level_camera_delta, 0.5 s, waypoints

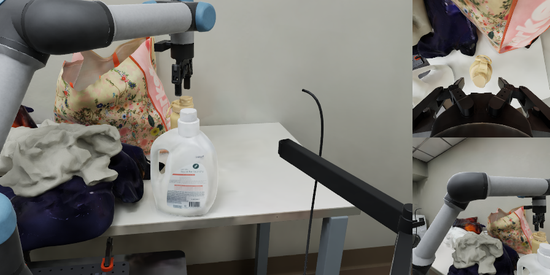R -76 331 1254, 0 100 0, 26 0 97, 85. Camera 611, 0 37 93, 100 0 0

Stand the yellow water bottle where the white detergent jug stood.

R500559500500500500494
